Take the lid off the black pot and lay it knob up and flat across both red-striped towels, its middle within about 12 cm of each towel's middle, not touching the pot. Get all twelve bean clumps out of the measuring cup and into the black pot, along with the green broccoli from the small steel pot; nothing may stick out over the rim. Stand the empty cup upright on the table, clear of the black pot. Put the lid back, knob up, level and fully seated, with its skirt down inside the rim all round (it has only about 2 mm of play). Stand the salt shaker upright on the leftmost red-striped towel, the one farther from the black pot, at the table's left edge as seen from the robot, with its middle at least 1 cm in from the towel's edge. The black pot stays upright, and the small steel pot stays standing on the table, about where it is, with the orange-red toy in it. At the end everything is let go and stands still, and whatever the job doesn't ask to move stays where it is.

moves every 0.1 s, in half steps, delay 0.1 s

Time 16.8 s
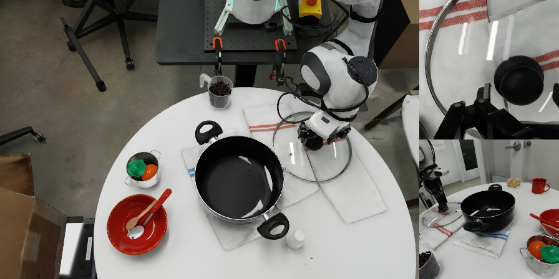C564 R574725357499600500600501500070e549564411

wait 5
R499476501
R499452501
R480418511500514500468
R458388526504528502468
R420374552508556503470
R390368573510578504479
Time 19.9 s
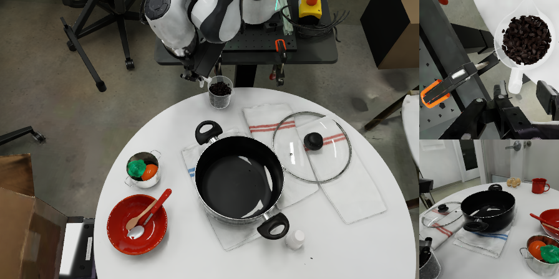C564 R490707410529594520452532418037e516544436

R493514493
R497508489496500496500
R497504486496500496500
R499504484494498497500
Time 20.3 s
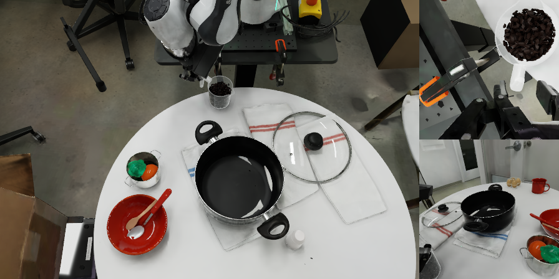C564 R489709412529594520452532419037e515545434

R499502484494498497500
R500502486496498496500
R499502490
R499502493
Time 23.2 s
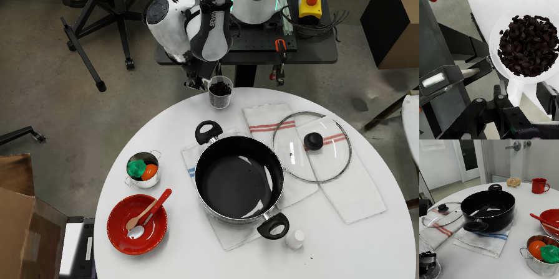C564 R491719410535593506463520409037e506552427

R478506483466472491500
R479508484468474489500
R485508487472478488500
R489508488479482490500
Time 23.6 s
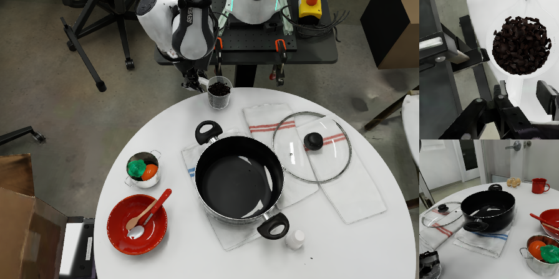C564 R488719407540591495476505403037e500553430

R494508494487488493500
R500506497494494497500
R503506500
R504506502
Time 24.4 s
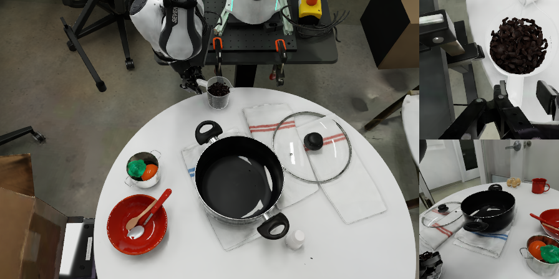C564 R488720405544589492481500402037e497554430

R496502501
R496502501
R496502501
hold
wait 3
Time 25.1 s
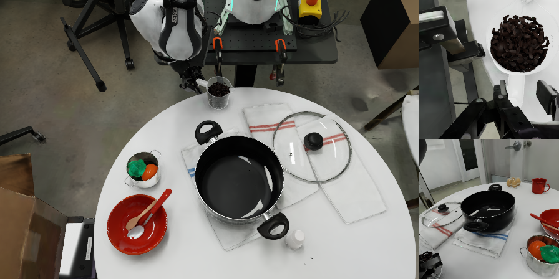C564 R488720406543590492481500402037e497554430

hold
R500498500500500500463
R500498500500500500463
R500498500500500500465
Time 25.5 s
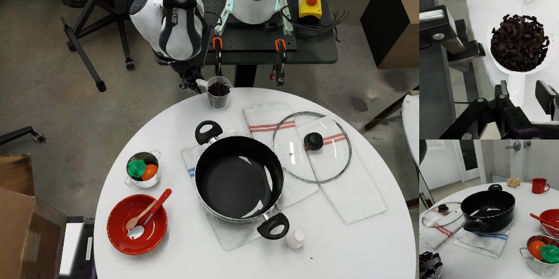C564 R487720406543590492481500402026e497554430

R500498500500500500474
R500498500500500500483
R500498500500500500488
R500498500500500500488
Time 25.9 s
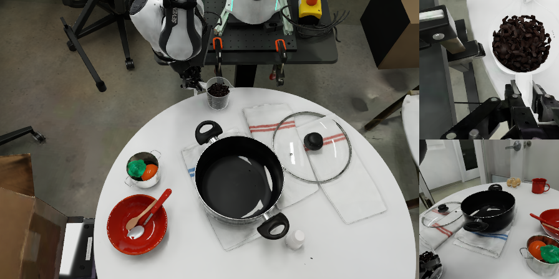C564 R487720406543590492481500402012e497554430

R500498500500500500488
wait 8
R502486496
R500472492
R503440483
R506408477500500503490
R519366482501500507490
R531336492503502511490
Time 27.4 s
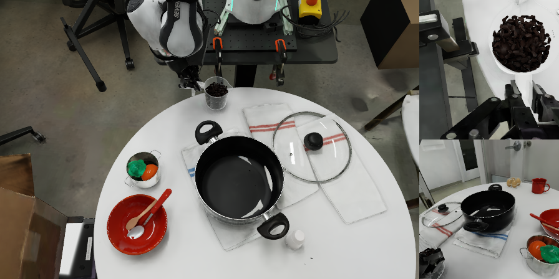C564 R486715403541591492482500402012e501550434

R541322491504500516490
R547320488504500521490
R543346458502500526490
R537374434501498527490
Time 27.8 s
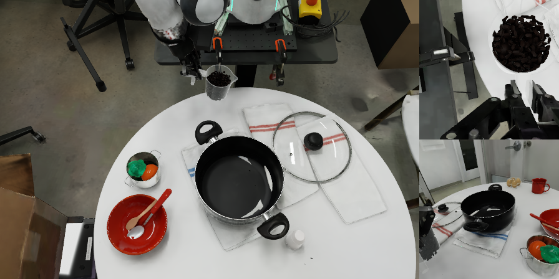C564 R487693398533594495484500401012e516539450

R526412394502494528490
R515444366505492528490
R503466339507490527490
R492478322505490528490
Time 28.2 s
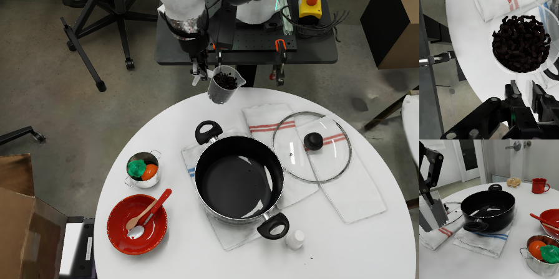C564 R491678383518598495488497401012e525536460

R487490310506490530490
R486498306508490528490
R487502307508490528490
R488504309508490528490
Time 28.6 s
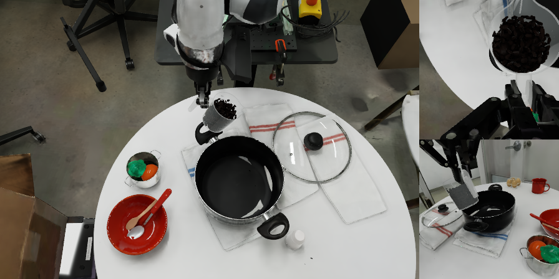C564 R490673357501600496496496400012e522538448

R495512330508492534490
R503522350508492540490
R516542390507494548490
R526556420506496555490
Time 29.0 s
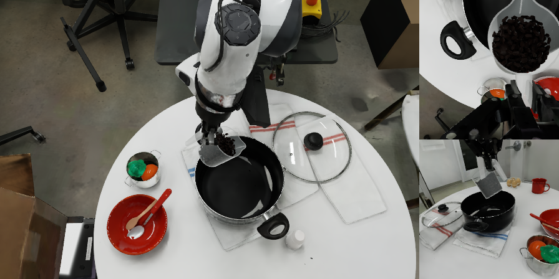C564 R491673331481598497503497400012e521546432

R536570451503498561490
R544576471500498566490
R548578484497496569490
R550574485497496572490
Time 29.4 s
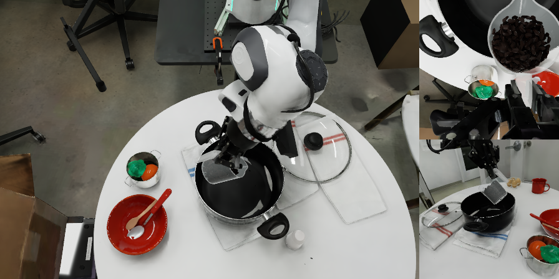C564 R498682327455589497507499400012e527552422

R547564485496498571490
R541556482494498569490
R537544481493498568490
R534536481493498568490
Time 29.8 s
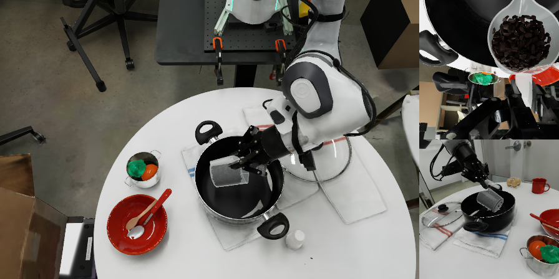C564 R507692328429570495508501400012e541561413

R529524481493500565490
R526516481493498562490
R522506479492498558490
R517500481493498554490
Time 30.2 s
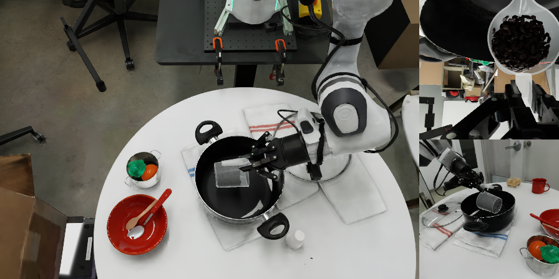C564 R512695328411546494508502400012e554573406

R513492482493498551490
R513488482492498549490
R513486485493498548490e571592493
R516486485493496548490e569596497
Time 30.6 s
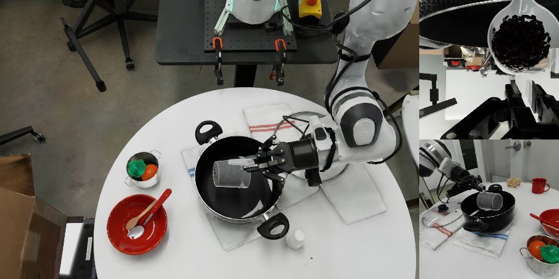C564 R515694328403525493507501400012e563583404

R516488488493496542490
R517492492494498537490
R511496495497500525490
R506498494497500517490
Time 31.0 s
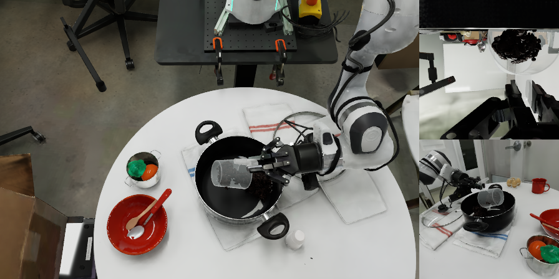C564 R517692327401507491509501400012e570592404

R502500496498500510490
R503500497498500507490
R503500500498500507490
R504502502498500507490
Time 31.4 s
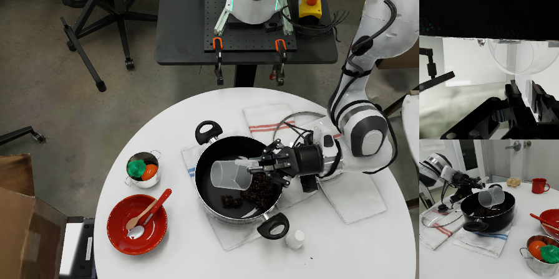C564 R517692326400504491509500400012e571595404

R504504502
R504504502
hold
hold
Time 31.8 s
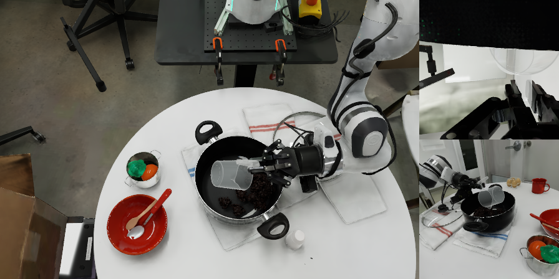C564 R517692326400501491509501400012e572597404

hold
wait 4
R493496501502500490490
R490494501503500483490
R476486501504500463490
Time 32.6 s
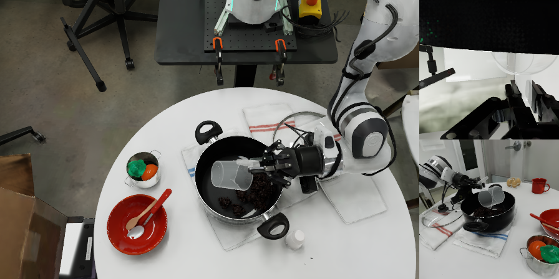C564 R517692326400501491509500400012e571597404

R465478501507500444490
R452466505510500427490
R447456512512500417490
R449452522510500413490
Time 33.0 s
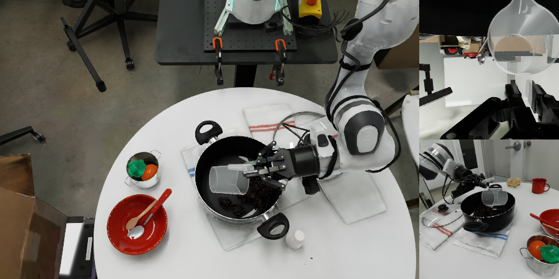C564 R512691322403523492508498400012e564585404

R453452529509500411490e370328572
R457454536508502410490
R458454537506504411490
R455452537503506414490
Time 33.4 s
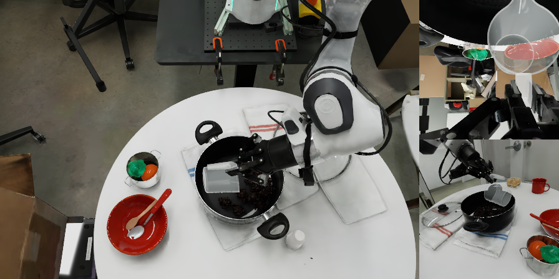C564 R501685323424565498502498400012e545563412

R453452534500508414490
R455454540497510416490
R458456546495512419490
R470464570490514429490
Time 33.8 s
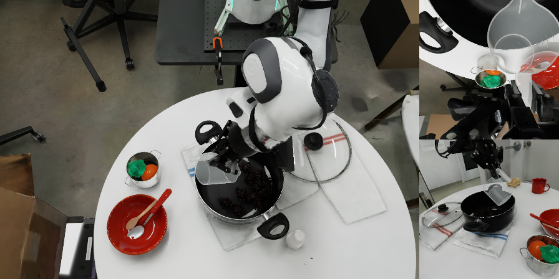C564 R491679327459591504491500400012e530552421

R480472592489514436490
R496486626486516447490
R507494651483520453490
R512498674482522459490
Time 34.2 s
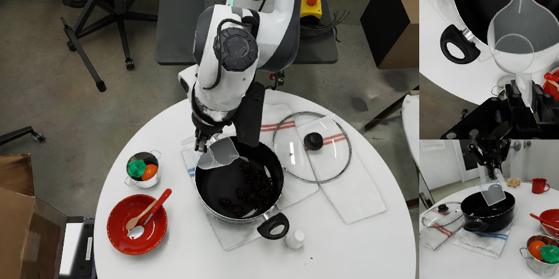C564 R487678338486599504480501402012e522546430

R516498687482524461490
R513496693481524463490
R513496693481524466490
R506502683479524470490
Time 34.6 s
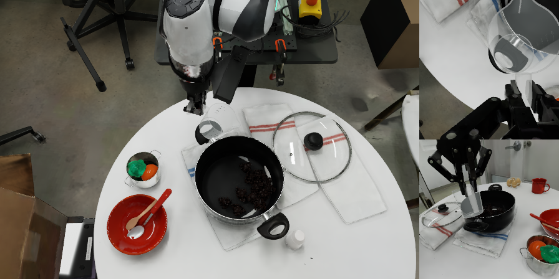C564 R488682367512599497463502407012e520539446

R501510671479526473490
R491532641479524476490
R483550616481522477490
R470580579483520483490
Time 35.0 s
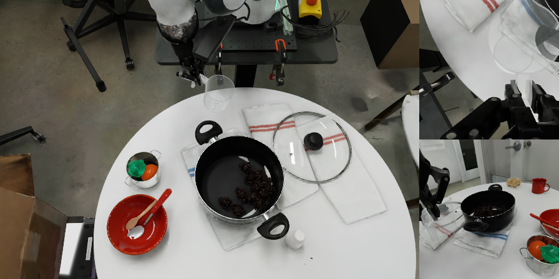C564 R488687390528595486450502414012e519537454

R458606551485518487490
R447632531489516491490
R437652521493514493490
R440646513499508496490
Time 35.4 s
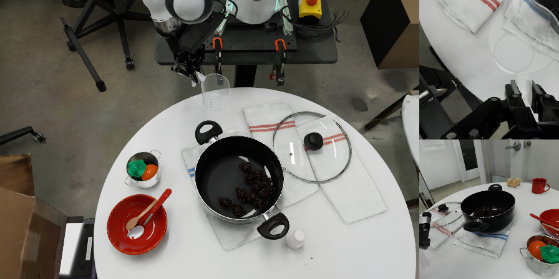C564 R484701397533591474439499420012e513542444

R455632505499502496490
R472600497
R483572494
R487542493
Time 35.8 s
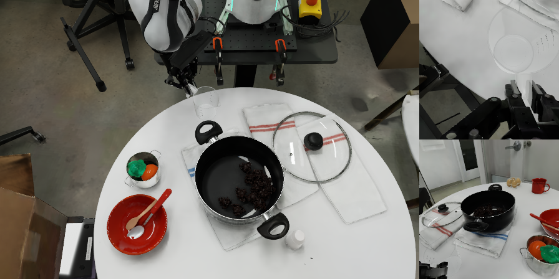C564 R480717398535590474438501422012e504552428

R490524493
R492510494
R493502496
R493500498
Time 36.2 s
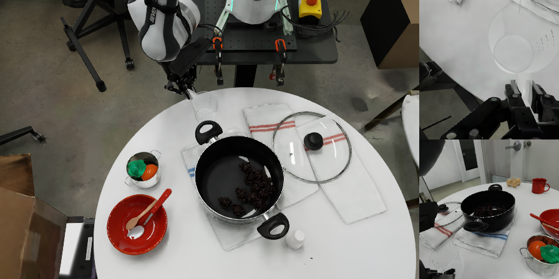C564 R479720397535590474438501421012e502556424

R494500500
R496500501499498501540
R499502501500500500540
R500502500500500500540
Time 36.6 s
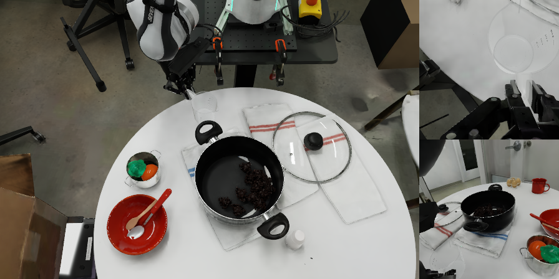C564 R479720397535590473438500421022e501556425

R500502500500500500533
R500500500500500500525
R499500501500500500516
R499500501500500500508
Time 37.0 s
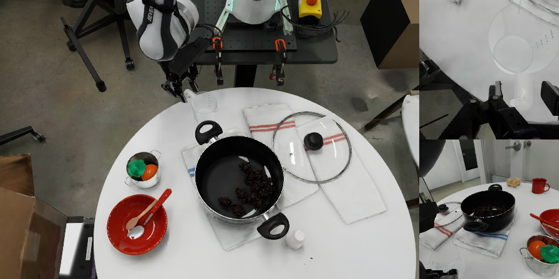C564 R479720397535590473439500421055e501556425

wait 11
R497488503504500504500
R494476506508500509500
R486450505517498520500
R480422502525496532500
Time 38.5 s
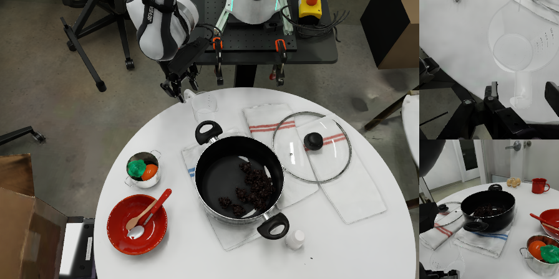C564 R478720397534591474439500421055e502555425

R475412468526488542500
R477410433526480547500
R473428391524468551500
R466448361523460553500
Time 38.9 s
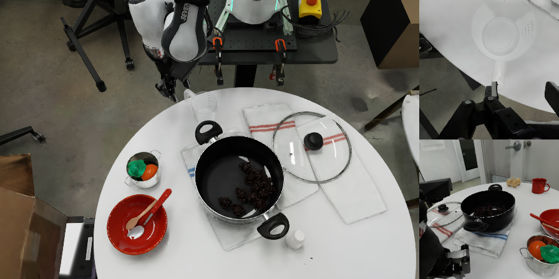C564 R471711392517598490447501415055e511551427

R454472342520454547500
R437490333516450540500
R413514337509448524500
R399532342508444509500
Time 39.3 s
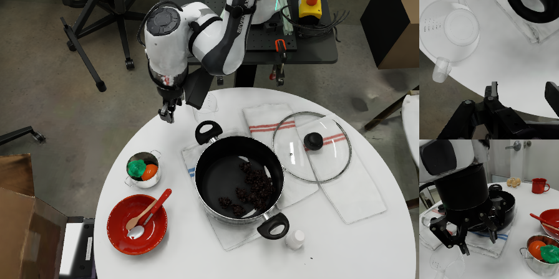C564 R466705366495600500473498404055e520554420

R394540358506446497500
R401544368503448489500
R420538388500460489500
R443532403500468492500e449578455
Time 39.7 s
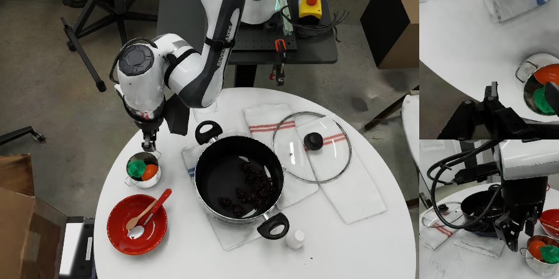C564 R450709349498600500498500400055e514565410

R465524423500480494500e471562464
R482518435500486497500
R494514448500492497500
R499508459
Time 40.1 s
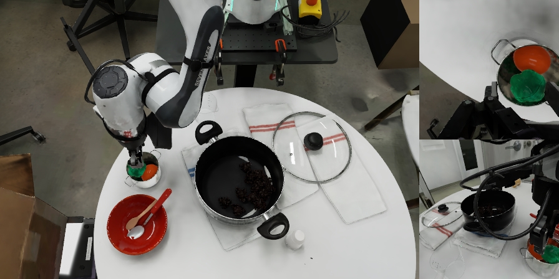C564 R444712341499600501506501400055e508572406

R502504470
R506502477
R509500483
R510498485
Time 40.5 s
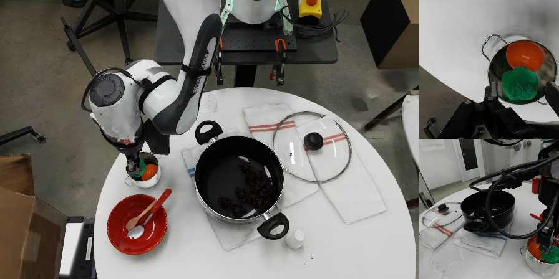C564 R443713339499600501506501400055e508575405

R512498486
R512498486
R512498489
R507500493
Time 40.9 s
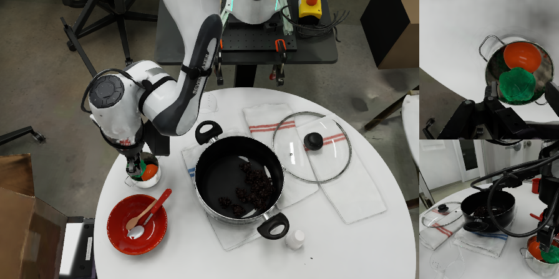C564 R444713338500600501507501400055e508575405

R503500497
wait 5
R500506500
R499510499
R494522497
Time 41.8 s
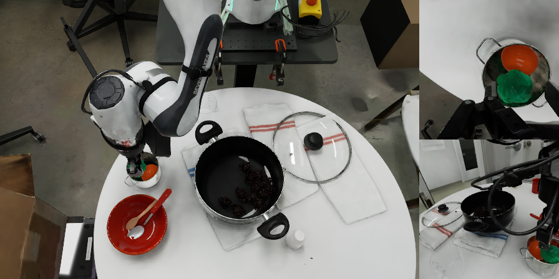C564 R445713337501600501507500400055e507576404

R492532494
R492538494
R490540493
R490538493
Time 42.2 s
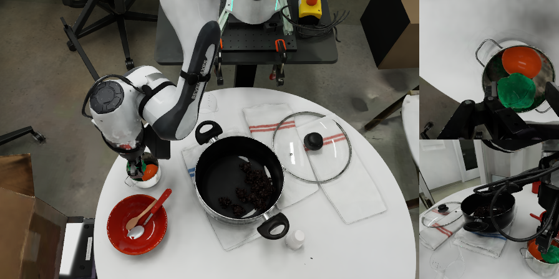C564 R444718337502600501507501400055e506579403

R490536493
R492532494
R492530494
R490528496
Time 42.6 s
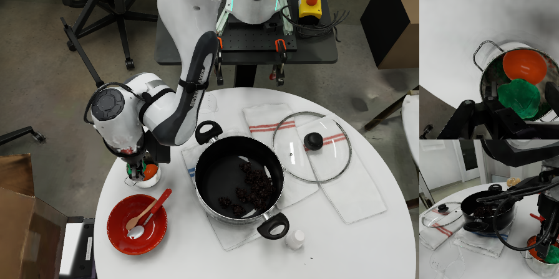C564 R444722337502600502507502400055e505582402

R489526500
R489520500
R489514500
R490510498
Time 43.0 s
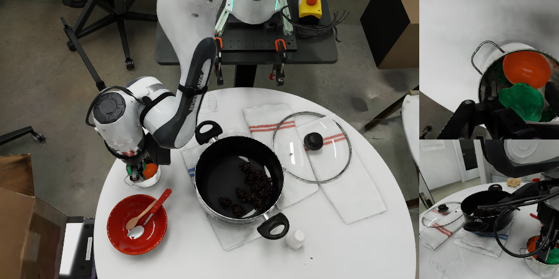C564 R444726337502600502507501400055e504584401

R492506497
R493506498
R493506498
R493506498
R493506498
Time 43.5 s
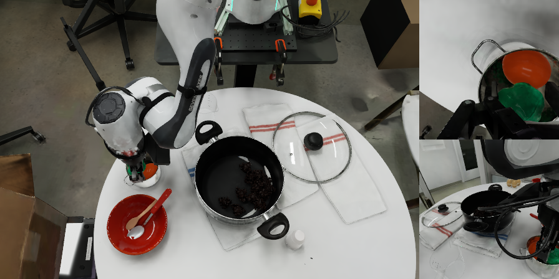C564 R443726337501600501507501400055e504584401

R497504500
hold
hold
hold
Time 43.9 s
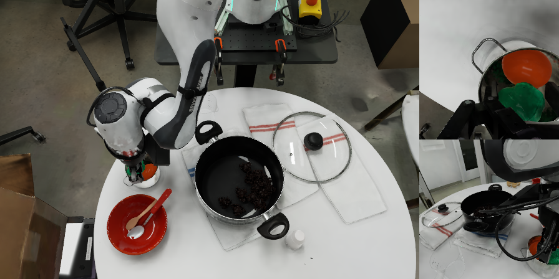C564 R443726337500600500507500400055e504585401

hold
R501500501500500500460
R503500503500500500460
R503500503500500500460
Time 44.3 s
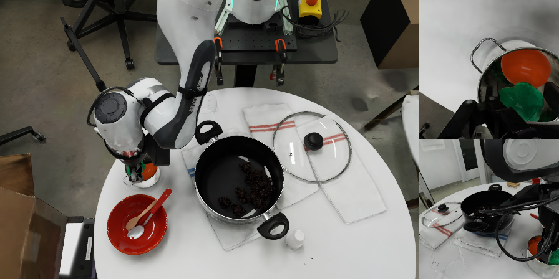C564 R442726337500600500507500400052e504585401

R503500503500500500460
R503500503500500500460
R503500503
R503500503
R503500503
R503500503
R503500503
R503500503
R503500503
R503500503
R503498503
R503498503
R503498503
R503498503
R505488509
R508476511
R511446514
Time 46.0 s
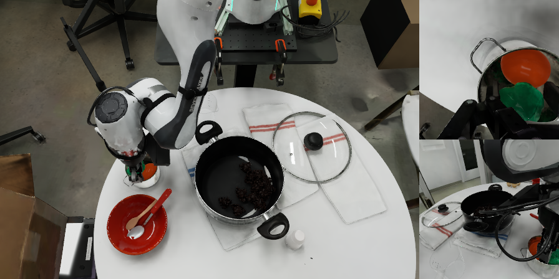C564 R442726337500600500507500400052e504584401

R514418517
R527376505
R541342497
R574332490
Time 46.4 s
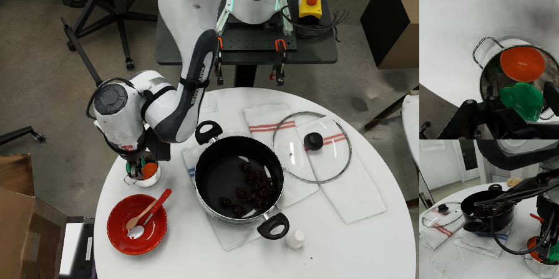C564 R444719337499600499507499400052e507579403

R601336487
R632368487506502497490
R653398489507502499490
R666430491506502500490
